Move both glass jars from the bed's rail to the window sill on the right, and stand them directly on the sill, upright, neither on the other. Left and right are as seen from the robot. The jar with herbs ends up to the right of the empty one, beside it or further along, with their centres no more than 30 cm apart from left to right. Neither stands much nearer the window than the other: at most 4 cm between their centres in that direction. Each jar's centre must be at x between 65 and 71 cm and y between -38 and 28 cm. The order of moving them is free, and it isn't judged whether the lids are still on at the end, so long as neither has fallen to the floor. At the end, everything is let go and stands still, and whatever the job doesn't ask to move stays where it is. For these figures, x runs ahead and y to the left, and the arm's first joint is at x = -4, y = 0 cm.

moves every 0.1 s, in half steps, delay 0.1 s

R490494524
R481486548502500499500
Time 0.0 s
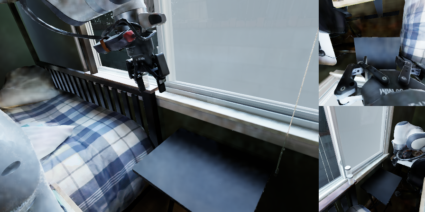C529 R491564371515598486429520567088e428455282

R464476587509498496500
R454468617517498493500
R446464640527496490500
R444464649533496488500
R444466651537496486500
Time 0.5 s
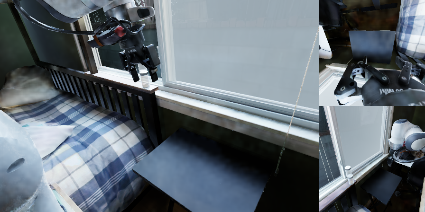C529 R484559389521598498427517566088e429455285

R448468651538494485500
R452468653537494483500
R457470652539494482500
R459474655539494482482
R463476657539494482482
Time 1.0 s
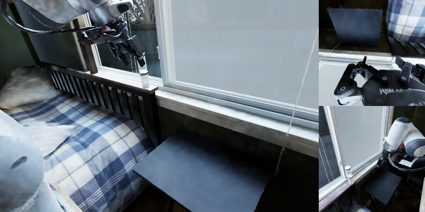C529 R473553416531592524424509565086e431455291

R470480660538494485484
R472482663538494485494
R479488666535494490500
R480492667531496492500
R485496661522498496500
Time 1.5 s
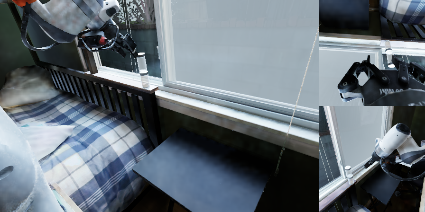C529 R467549442540580545422504562070e438456304

R489500653516500501500
R499504632507502503500
R503506614
R503504579
R500502552
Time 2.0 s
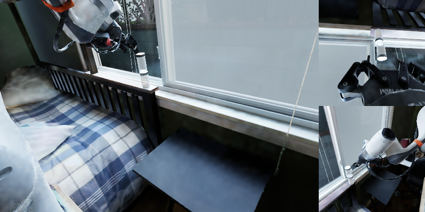C529 R466550463539577551421500561070e450461319

R501498529
R502494516
R503492510
R503492508
R502494506
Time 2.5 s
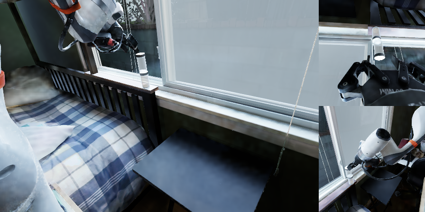C529 R466550466539577550421500561070e453463323

R501498504
hold
hold
hold
hold
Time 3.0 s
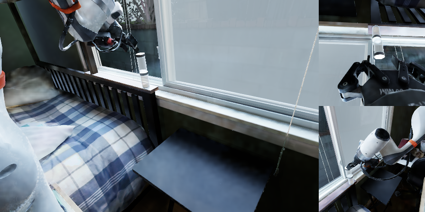C529 R466550467540577550422500562070e453464324

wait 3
R509520513
R518542529
R528564542
R532578551
R531576554
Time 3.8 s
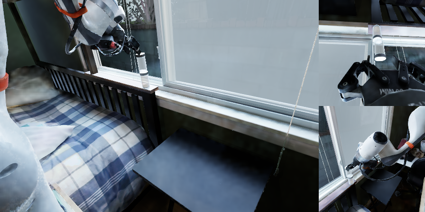C529 R469556470541576550422501562070e456467328

R527568552
R523554545
R518542539
R511524529
R506510518
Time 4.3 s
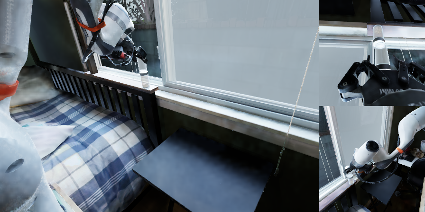C529 R473567477540577549422501562070e462473336

R501502512
R502498506
R501498504
hold
hold
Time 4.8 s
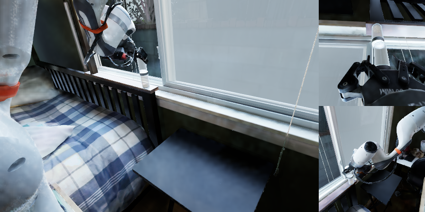C529 R474567478540577550422501562070e462475338

hold
hold
hold
hold
R498498501501498502460
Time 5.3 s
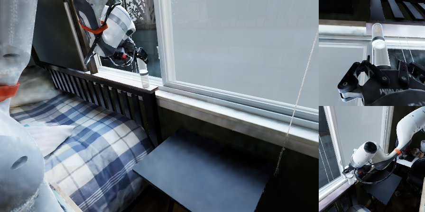C529 R474568478541577550422501562070e462475338

R499498498501498502460
R499498498501500502460
R500500497501500502460
R500500497500500500460
R500500497500500500460
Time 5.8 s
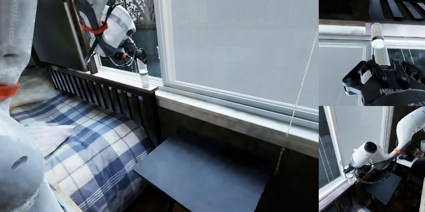C529 R474567478540577550422500562044e462475338

R497478490500500500460
R496456484500500500460
R506438454500502500490
R514426423498504501490
R535460388496508501490
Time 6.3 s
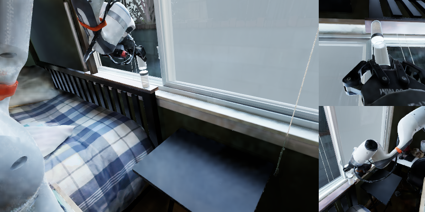C529 R474561477540576551423498563044e461472335

R555498364493512500490
R579540367492514499490
R595564382494518502490
R610574413494518502490
R618574442497518502490
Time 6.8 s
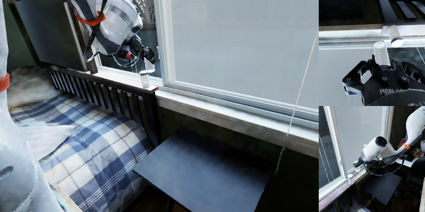C529 R490566458545578545429500571044e460466326

R617576475498516501490
R613582500500516503490
R597588532500510503490
R582592559501506502490
R562592569
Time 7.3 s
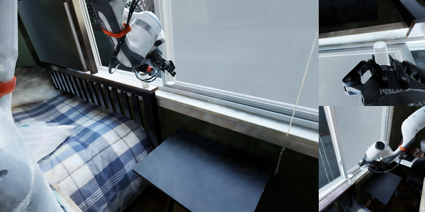C529 R511581453549578538437501577044e468472330

R545594569
R526588557
R515580548
R508564539
R505550531
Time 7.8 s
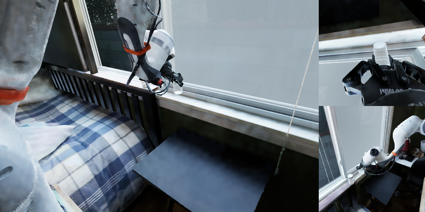C529 R517597460548579538437501578044e475482339

R503528525
R502512520
R503502518
R503498515
R502498513
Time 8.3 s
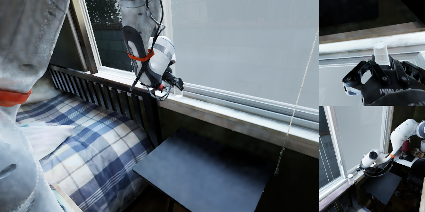C529 R517600461548579539437501578044e476486342

R501502512
R500504507
R501504504
hold
hold
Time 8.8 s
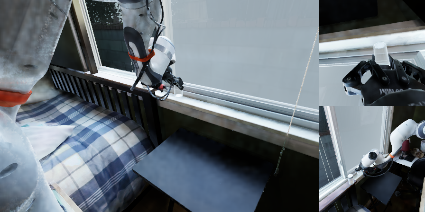C529 R517601463548578539437500577044e476487343

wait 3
R499504498
R499510498
R499516498
R499522498
R500522500
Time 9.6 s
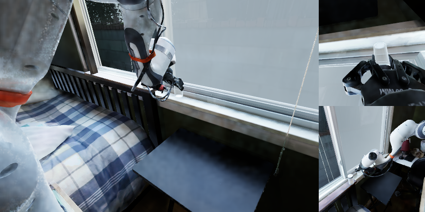C529 R517602462548578539437500577044e476487343

R501522502
R500522503
R498526501
R500500500
R500500500500500500490
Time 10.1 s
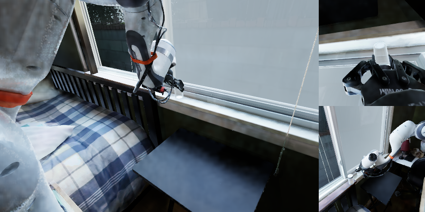C529 R518603463549577540437500577044e477488344

hold
hold
R499500498500500500526
R499500498500500500526
R499500498500500500526
R499500498500500500521
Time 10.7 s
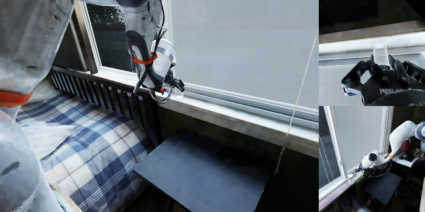C529 R518603463549577540436500577058e476488344

R486480488500500500512
R475462479
R458432462
R442410443
R429392425497498500500
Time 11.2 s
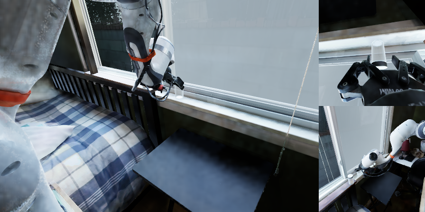C529 R514597463549576542435499576070e473484341

R420382412496496501500
R406388415496490501500
R397396422493484500500
R383424446492480499500
R375448470492480499500
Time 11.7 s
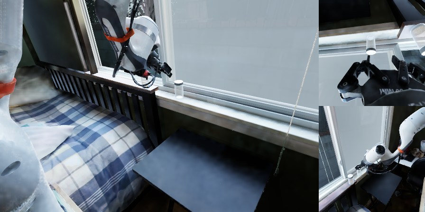C529 R498576457546575547431497572070e464470331

R369472493492480499500
R371488512492480499500
R385500521490484497500
R402504524490488497500
R423506523490494497500
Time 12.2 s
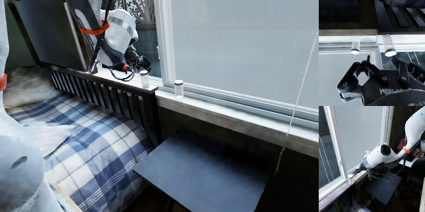C529 R473572461539575553422496563070e457466328

R438508527490496497500
R464510518490498497500
R483512510490500497500
R497512502490500497500
R503512498490500497500
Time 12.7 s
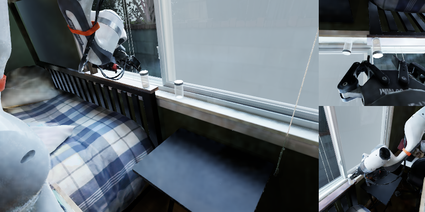C529 R465572465538575553421496562070e455467331

R502510496490500497500
R502508496490500497500
R500506497493500497500
R500504497
hold
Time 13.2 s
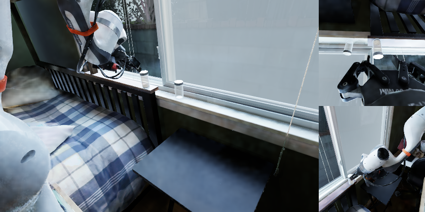C529 R465573465540577551422500562070e455468331

R503502498
hold
hold
hold
hold
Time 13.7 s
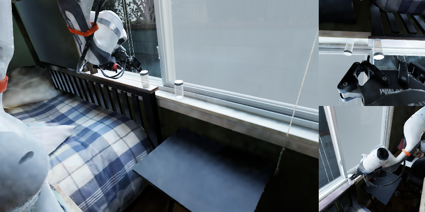C529 R465573465540577550421500562070e457469333

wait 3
R511520515
R522542531
R534564544
R543576556
R542576558
R535570559
R524556554
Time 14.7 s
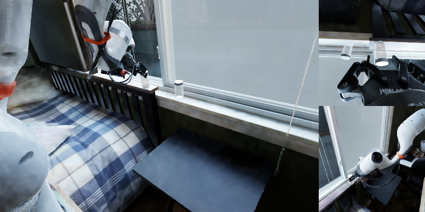C529 R472585470539578548422501562070e461476339

R517544547506500498500
R507526537506500498500
R503512528506500498500
R501502519506500498500
R499498513506500495500
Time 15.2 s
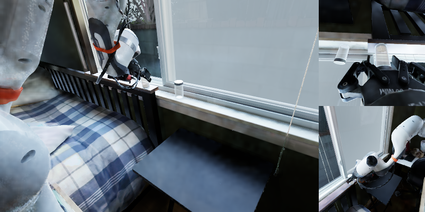C529 R474591475538579548422500562070e464482345

R500498510505500496500
R500500507505500496500
R499500506
R501500504
hold
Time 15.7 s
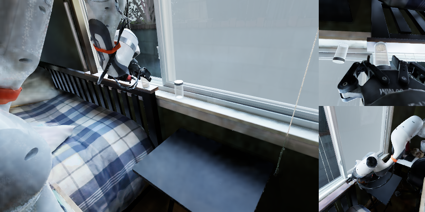C529 R474590476540577549422501562070e463482345

hold
hold
hold
hold
hold
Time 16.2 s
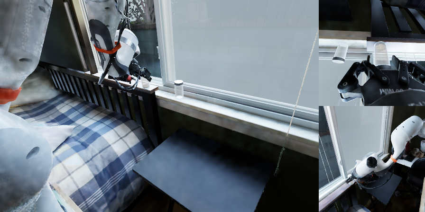C529 R475590476540577550422500562070e463482346

hold
hold
hold
R499500498500500500460
R499500498500500500460
R499500498500500500460
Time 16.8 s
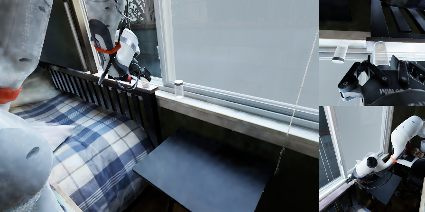C529 R474590476540577550422500562058e463482346

R499500498500500500460
R499500498500500500460
R499500498500500500460
R499478491500500500460
R498456484500500500460
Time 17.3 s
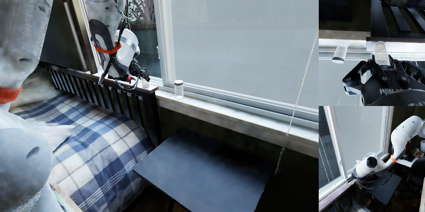C529 R474590476540577550422500562044e463481345

R511430460
R522406435498504501490
R545406398497510500490
R563414371494514499490
R577438353493518500490
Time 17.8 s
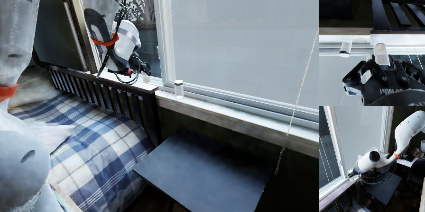C529 R480579470541576551424498565044e462475337

R584456346493520500490
R592472347493522500490
R599480353493522500490
R604488364494524502490
R607492374497526502490
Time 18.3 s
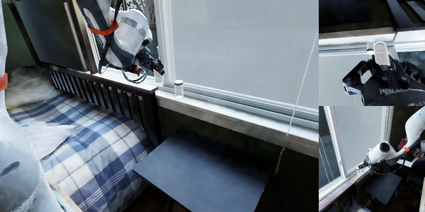C529 R499575447547577543434499575044e460465324

R610498386497526502490
R613504397497526502490
R617514413500526503490
R622522427500526503490
R620538461500520503490
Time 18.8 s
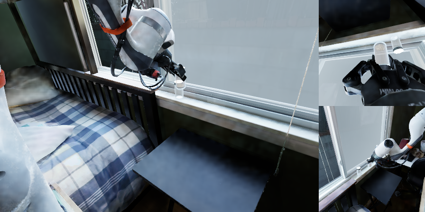C529 R523577430553578533447500585044e463464320

R617556495498514501490
R600570536501506502490
R587580566
R567586573
R554588572
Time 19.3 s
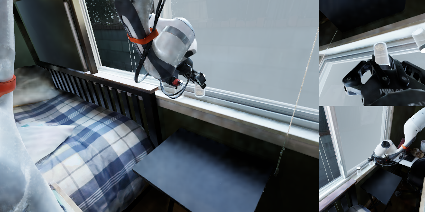C529 R540589430554579529452501588044e472471325

R539580558
R528572546
R520554535
R514542527
R512520521
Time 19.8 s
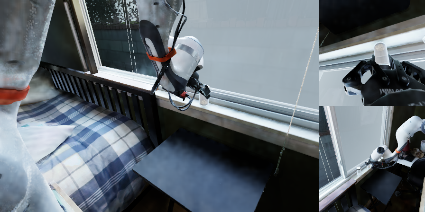C529 R544603435553579529452500588044e480481333

R510506517
R505504511
R503504508
R503504508
R503504508
R502504506
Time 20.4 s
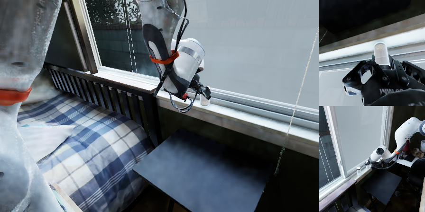C529 R545604437554579530452500588044e481483335

R501504504
R500504503
R498504501
R499504498
R499504498
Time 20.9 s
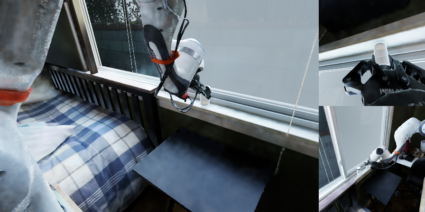C529 R546604438554578530452500588044e481483335

R499504498
R498504497500500500526
R498504497500500500526
R498504497498500501526
R499500498498500501520
R488472494499500498512
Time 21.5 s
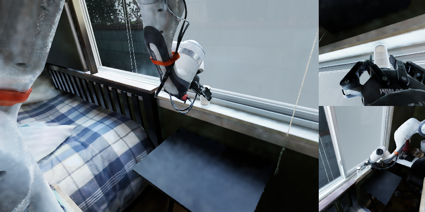C529 R545606437554579530452500588066e481483335

R476448488
R455418476
R436396460
R424386446
R422384436
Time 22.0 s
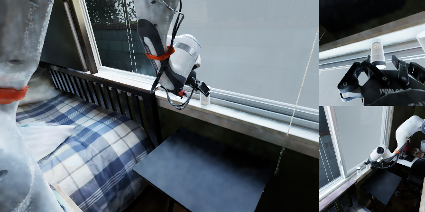C529 R540596438554578532451497587070e476478332

R428398431494502499500
R437412432492502499500
R455440441490500497500
R471464449489500498500
R485484459489500498500
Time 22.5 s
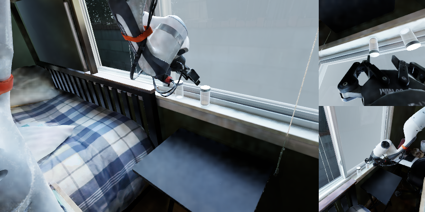C529 R530581433553578534451496587070e468467324

R490492465489502498500
R493494470490502497500
R496492474490502497500
R496490478493500497500
R498490484
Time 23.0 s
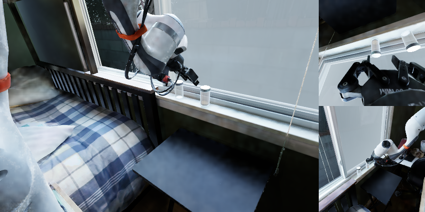C529 R529581430554579531452499588070e466466322

R500494490
R501498494
hold
hold
R501502504
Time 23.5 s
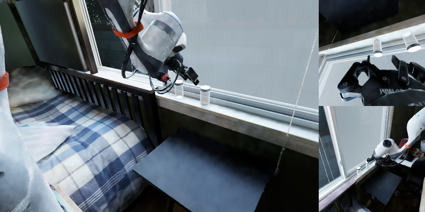C529 R529580428554579530452500588070e465465320

R501502504
R501502504
R501502504
R501502504
R501502504
R501502504
R501502504
R501502504
R501502504
R501502504
R501502504
R501502504
R501500504
R501500504
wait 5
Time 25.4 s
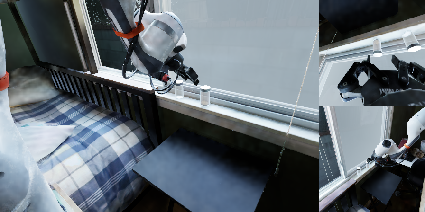C529 R529580429554579530452500588070e465465321

hold
hold
hold
hold
hold
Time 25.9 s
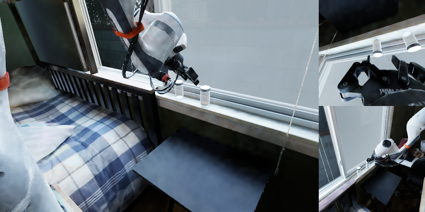C529 R529580429554579530452500588070e465465321

hold
hold
hold
hold
hold
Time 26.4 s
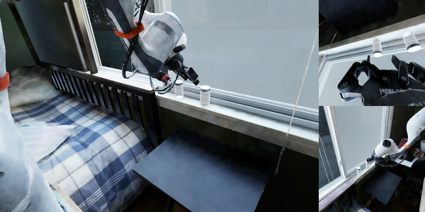C529 R529580429554579530452500588070e465465321

done
